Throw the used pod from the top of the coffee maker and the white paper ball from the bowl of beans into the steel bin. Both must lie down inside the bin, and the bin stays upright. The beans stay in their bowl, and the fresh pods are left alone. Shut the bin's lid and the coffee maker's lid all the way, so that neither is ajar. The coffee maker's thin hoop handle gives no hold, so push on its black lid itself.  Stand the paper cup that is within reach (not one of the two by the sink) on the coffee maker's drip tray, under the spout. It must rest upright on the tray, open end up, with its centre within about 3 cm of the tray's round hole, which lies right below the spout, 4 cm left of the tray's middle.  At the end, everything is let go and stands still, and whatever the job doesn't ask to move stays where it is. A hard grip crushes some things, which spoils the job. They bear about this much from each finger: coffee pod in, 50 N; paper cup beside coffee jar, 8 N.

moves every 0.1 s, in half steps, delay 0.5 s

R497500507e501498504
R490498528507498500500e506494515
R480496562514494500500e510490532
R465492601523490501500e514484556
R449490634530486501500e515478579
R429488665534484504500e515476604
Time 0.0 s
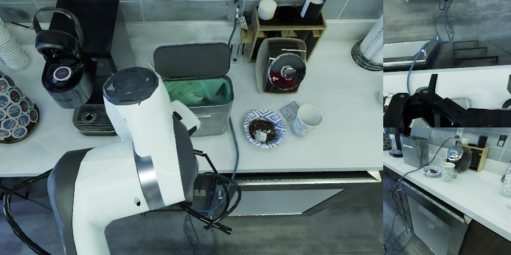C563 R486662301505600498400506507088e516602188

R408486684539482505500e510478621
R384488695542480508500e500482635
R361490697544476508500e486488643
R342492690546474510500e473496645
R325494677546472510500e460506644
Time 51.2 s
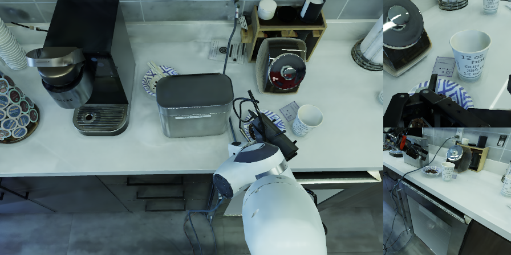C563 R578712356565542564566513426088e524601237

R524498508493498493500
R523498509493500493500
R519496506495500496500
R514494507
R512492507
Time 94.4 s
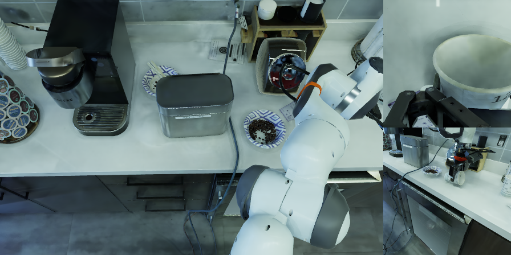C563 R621740374498600500503500400080e548647283

R496478473504492466500
R495480475504490466500
R495480475505490468500
R494482477506488469500
R494482477506486469500
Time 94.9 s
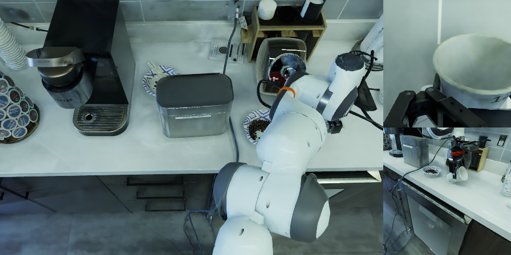C563 R625735375526597502506500400080e536640283

R495482479507484471500
R495482479508482473500
R494482480510480472500
R496482481510480472500
R498484482510480472500
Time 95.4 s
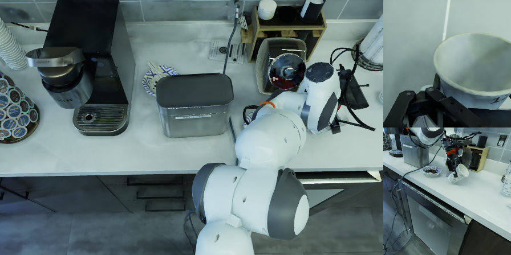C563 R626731375549587507515500401080e526637283

R499488484510480472500
R499488488511480470500
R500488490511480470500
R499486491514478471500
R498484494514478471500
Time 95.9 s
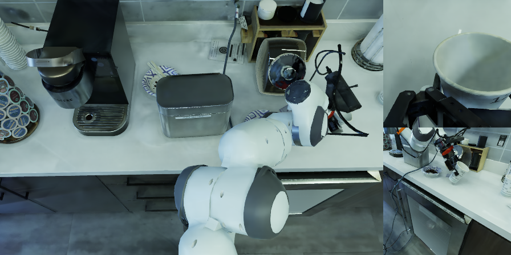C563 R627727375564574520529500404080e516635282

R498482494515476473500
R498482494515478473500
R500484493513482477500
R503488493511486480500
R503494493508492487500
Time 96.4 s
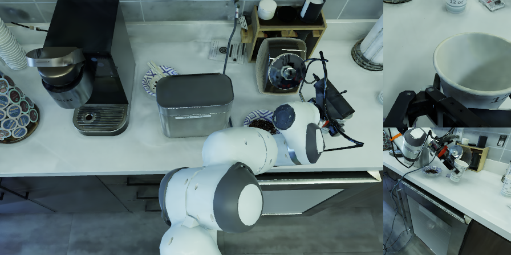C563 R626723375573558536544501410080e507640284

R505498494505498494500
R505500494
R505500494
R505498494
R505500494504504502500
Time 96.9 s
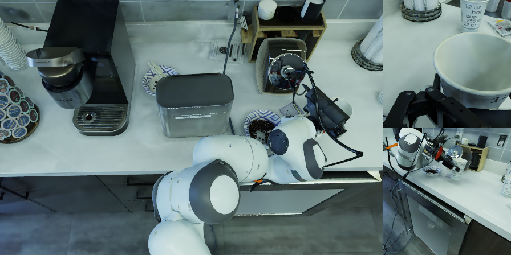C563 R625719375574543551557499418080e501650288

R505502494
R504504495
R502504496
R501504497
hold
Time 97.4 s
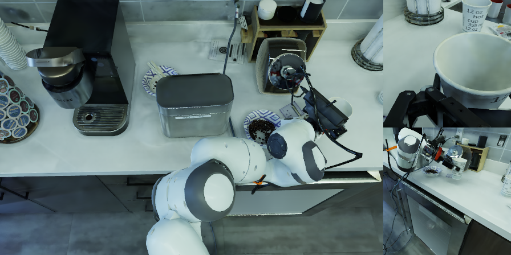C563 R625719375575541553558498419080e500653288

hold
hold
hold
R493502500
R489500498
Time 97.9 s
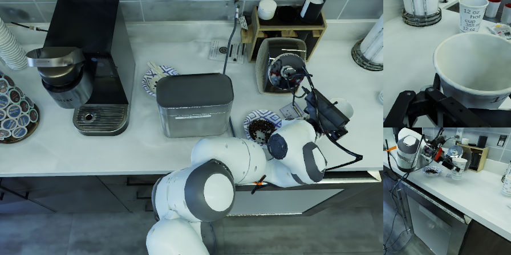C563 R626719374575540552557499418080e500653288

R476496492500498500500
R463492489
R446484481500496500500
R433476476
R419470470500494500500
R410468464
R408468461501494502500
R407468459502494503500
R407470459502494503500
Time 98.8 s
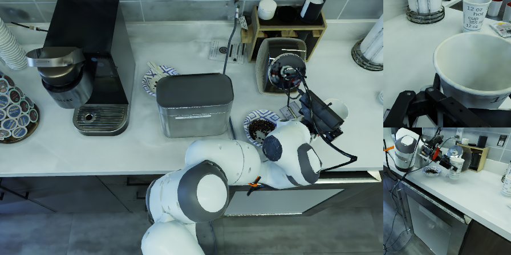C563 R621719374574540553558499419080e495653287

R409470458502496503500
R409470458501496504500
R407468459501496504500
R410470460501496504500
R411472459501496504500
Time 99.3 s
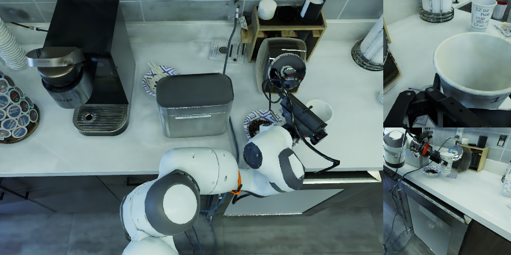C563 R605715370573539556562498421080e482651280

R411474459
R414474459499498506500
R412474460499498506500
R412474460499496506500
R414476462499498506500
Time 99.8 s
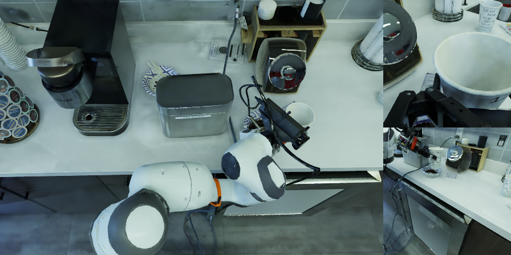C563 R587710365570537560565499424080e468648268

R413480465499496506500
R410484467499496506500
R412488470499494506500
R413492475498494504500
R412496478498492504500
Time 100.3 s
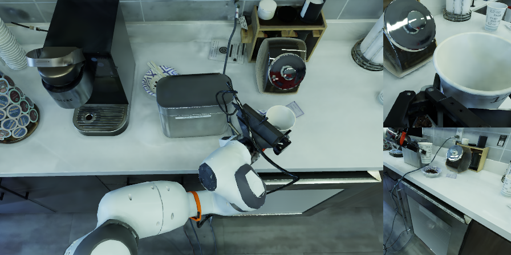C563 R570705359568536563568499427080e457646253

R413498482499490503500
R412500485501490502500
R412500485501490502500
R413500487501490502500
R412500488503490501500
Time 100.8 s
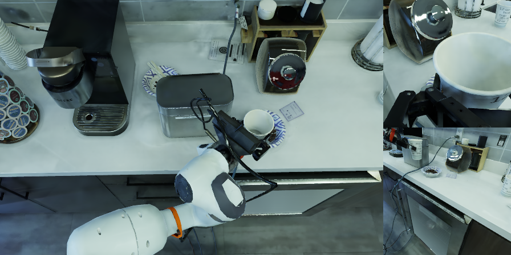C563 R552703354564537567572499431080e449644236

R410500489503488501500
R411500490502488499500
R411502490502490499500
R408504490502490499500
R408504490502490499500
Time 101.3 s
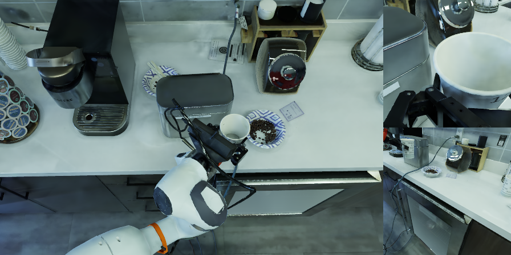C563 R534705352557538572578500438080e446645222

R408504490502488499500
R408504493502488499500
R411504493503490501500
R409506494503490501500
R405504495503490501500
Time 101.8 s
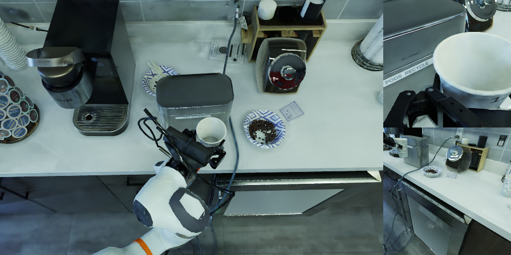C563 R516707350550538578584500446080e445647209

R404504498502488499500
R402502499502488499500
R401504500502488499500
R402504499503490501500
R401504500503490501500
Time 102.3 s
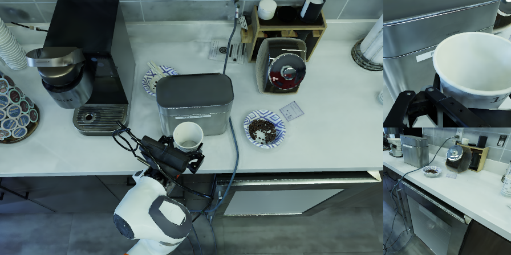C563 R499709347543537582589500454080e445650198

R399504501502488499500
R400504503502488499500
R400504510502488499500
R402504516502488499500
R404502519502488499500
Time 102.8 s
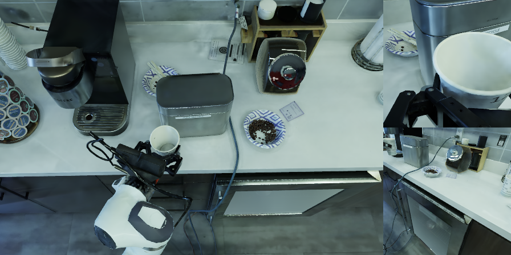C563 R481711346534537586593500463080e446653189

R404502529502486499500
R404502537502484499500
R406504543502484499500
R405504548502482499500
R401506550502480499500
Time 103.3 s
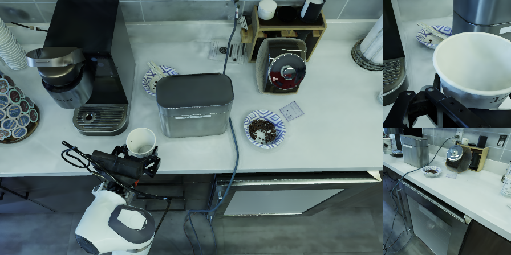C563 R463713345525536590596500473080e447655185

R400506552502480499500
R398506553502480499500
R397504551502480499500
R397504551500480500500
R397504548500480500500
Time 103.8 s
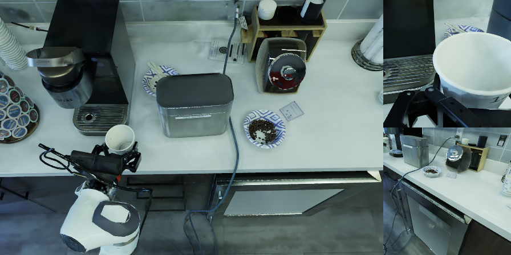C563 R446714349516536592599500483080e445658188

R402506548500480500500
R411504544500482500500
R425504539502484499500
R436504534502486499500
R447504529502488499500
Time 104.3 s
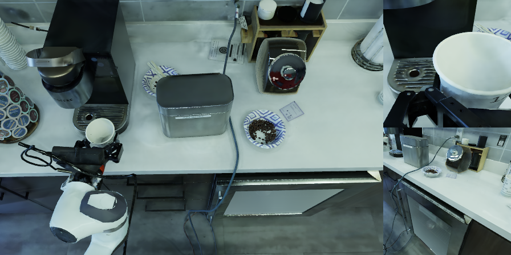C563 R429715355505535594600500494080e442660195

R454504524500490500500
R461504521499490498500
R467502520499492498500
R471500518499494498500
R471500518500494500500
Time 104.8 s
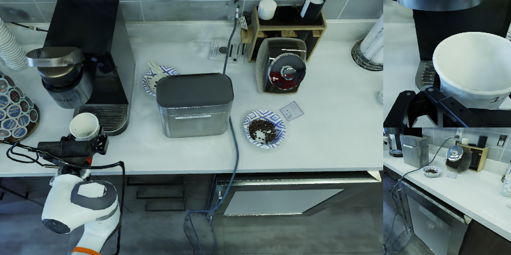C563 R416716361497534594600500503080e440662201

R469502519499492498500
R471504518499494498500
R477504516
R483502514
R486500512
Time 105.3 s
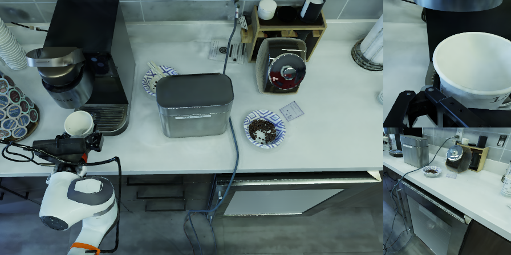C563 R411717362493534594600500507080e440663204

R488500511
R492500510
R495498506
R498498504
hold
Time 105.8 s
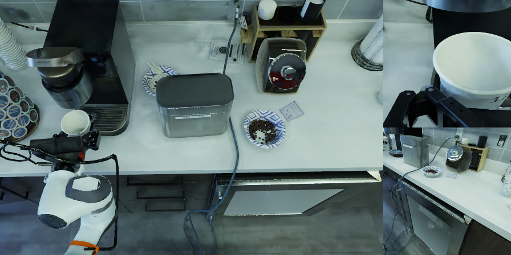C563 R408717363492534594600500509080e440664206

hold
hold
hold
hold
R501500504
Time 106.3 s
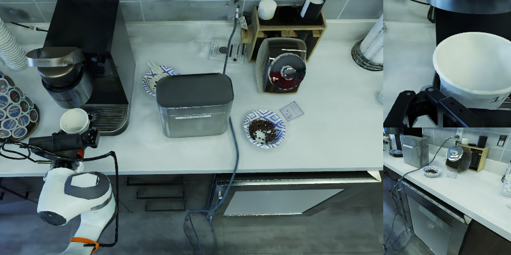C563 R407717365491534594600499510080e439664208

R500500510
R498502528
R496502547
R493504565
R491508576
R488512578
R486514575
R485516566
R485518556
R487518538
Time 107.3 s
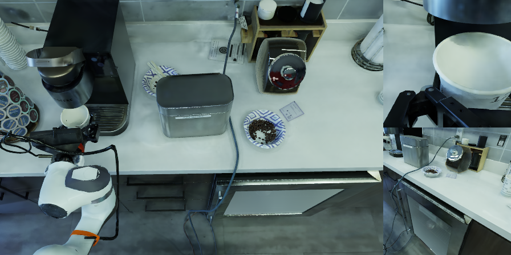C563 R407716371491534594600499510080e439664213

R491524526
R492530517
R496536508
R499540503
R504540499
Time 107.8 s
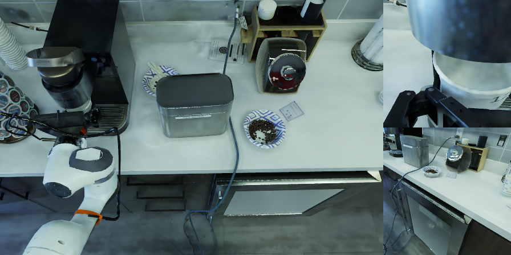C563 R406716383490534593599501510080e440665225

R505540497
R505538497
R504532495
R504528495
R501524494
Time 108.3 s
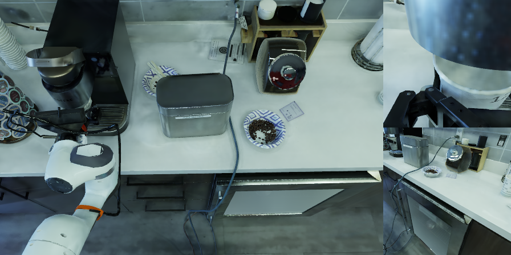C563 R406718386490535593599501511080e440666228

R501522494
R501520494
R499518496
R499516496
R499516496
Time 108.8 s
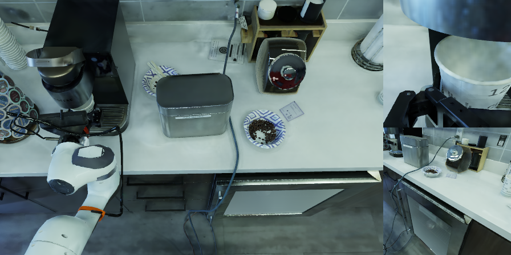C563 R406722385490535593599500510080e440668228

R499514496
R501512497
R502506499
hold
R503496501
R503494501
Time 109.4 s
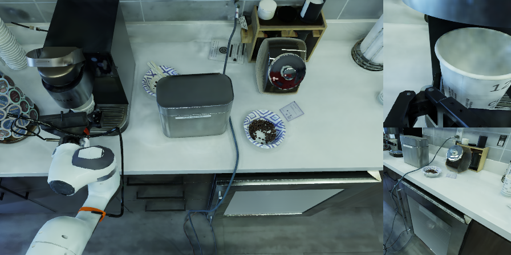C563 R406723385490535593599500510080e440669228

R503494501
R503494501500500500508
R503494501500500500508
R503496501500500500507
hold
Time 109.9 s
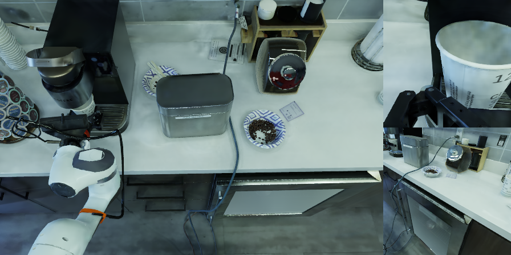C563 R406725385491534593599500510080e439671227

hold
hold
hold
hold
hold
hold
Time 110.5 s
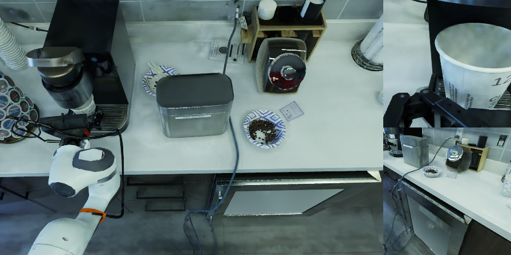C563 R407724385491534594600500510088e439671227

R502500496
R503500491
R506498477
R507498461
R508494444
R507492432
R509484417
R511476410
R513472409
R511476434
R512476446
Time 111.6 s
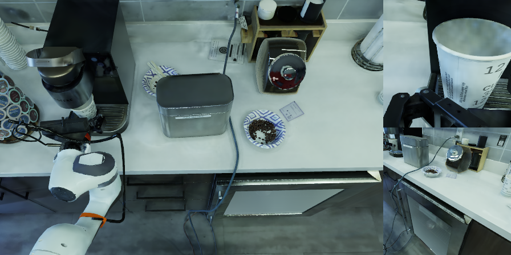C563 R408724380491534594600499510088e439671223

R511478456
R510476462
R506478462
R502480467
R501482473
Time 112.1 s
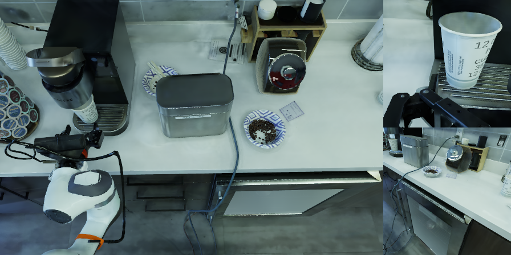C563 R409722366491534594600498510088e439668209

R501482477
R501482480
R498482479
R498480479
R496482483
